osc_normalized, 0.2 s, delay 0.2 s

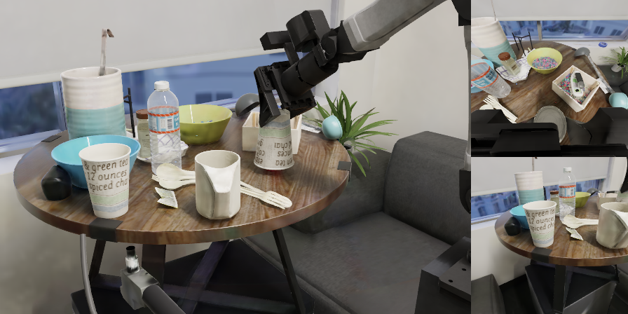R 476 -41 111, 82 -8 -57, -10 -100 0, 62. Camera -195 672 405, 70 -62 -36, -67 -74 0

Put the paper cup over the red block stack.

[0.000, 0.003, -0.004, 0.003, 0.004, 0.000, -0.64]
